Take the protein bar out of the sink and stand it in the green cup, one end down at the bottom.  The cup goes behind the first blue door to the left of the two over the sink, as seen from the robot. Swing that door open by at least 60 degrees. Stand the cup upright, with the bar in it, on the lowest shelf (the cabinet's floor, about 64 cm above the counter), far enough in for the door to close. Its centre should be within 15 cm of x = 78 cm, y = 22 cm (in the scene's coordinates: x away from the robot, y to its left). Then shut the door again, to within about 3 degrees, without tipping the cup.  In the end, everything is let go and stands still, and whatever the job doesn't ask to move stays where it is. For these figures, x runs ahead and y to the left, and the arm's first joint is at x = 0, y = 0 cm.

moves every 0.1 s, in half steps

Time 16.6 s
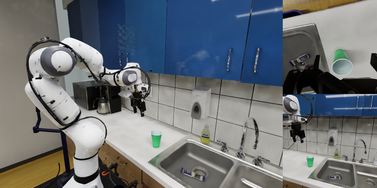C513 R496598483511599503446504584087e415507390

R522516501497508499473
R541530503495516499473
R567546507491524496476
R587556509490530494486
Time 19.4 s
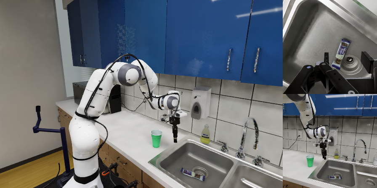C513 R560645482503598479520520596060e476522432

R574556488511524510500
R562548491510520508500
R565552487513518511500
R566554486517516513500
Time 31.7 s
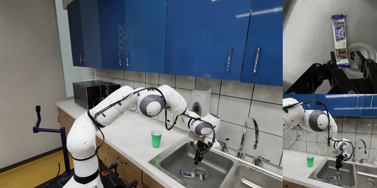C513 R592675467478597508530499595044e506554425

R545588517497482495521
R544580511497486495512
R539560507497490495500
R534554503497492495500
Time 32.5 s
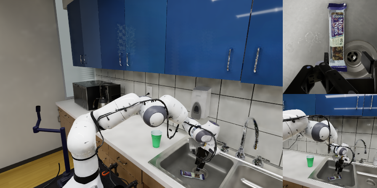C513 R595688470480598507522498597060e509567427

R521538497496496498500
R520538495
R519538496
R518534494
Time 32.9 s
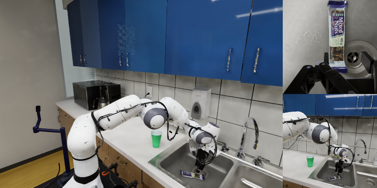C513 R596690470480598507522498598060e510569428

R518528494
R518524494493500497500
R518520494493500497500
R516518495493500497500
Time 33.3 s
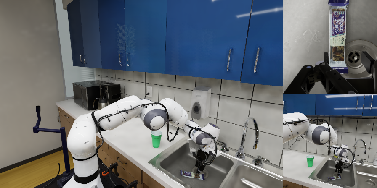C513 R596692470480598506521498598060e510571428

R514516496
R512510500
R510502501
R505496501
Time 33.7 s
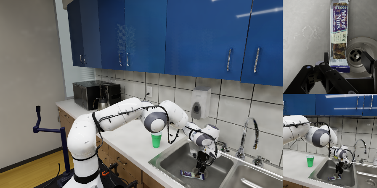C513 R598695469482598504521500598060e511575428

R500492500
R495492499
R492494498
R492496498
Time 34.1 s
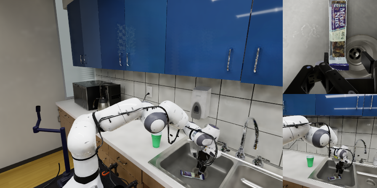C513 R599694469482598504522500598060e511575428

R492496498
R495496499
R496496500
R497496499
R497494499
R500510496501496502500
R499522491
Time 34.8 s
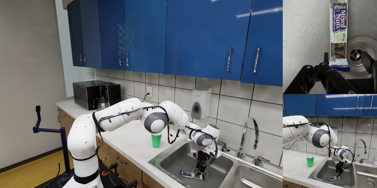C513 R598694469481598504522501598060e511575428

R502526492504494502500
R505536492503494501500
R508540493503494501500
R509540495
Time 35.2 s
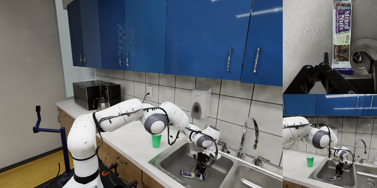C513 R597697468480598503521501598060e511577428

R510538497504496500500
R511532498504496500500
R511530498503496498500
R512530500503496498500
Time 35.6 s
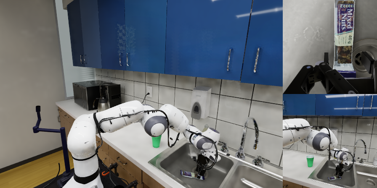C513 R597700468479598503521501598060e511580428

R512528500503496498500
R512524500503496498500
R510520501503494498500
R510518501503494498500
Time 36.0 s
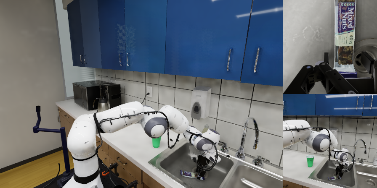C513 R597702468479598504521501598060e511581428

R510514501503496498500
R508514502503496498460
R505510501502498499460
R505506501502500499460
